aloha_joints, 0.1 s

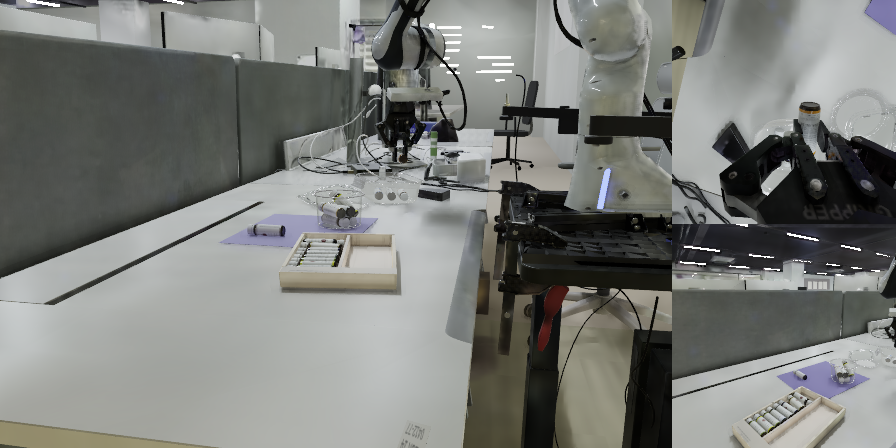R joints -18 25 -21 -123 14 146 15, 441 -364 132, 0 -2 -100, 91 42 -1, 23. Camera 228 1377 306, 21 -96 -20, -98 -21 0
[-0.315, 0.429, -0.360, -2.151, 0.252, 2.548, 0.260, 0.26]

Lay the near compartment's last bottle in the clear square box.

[-0.389, 0.556, -0.352, -1.973, 0.313, 2.477, 0.268, 0.00]
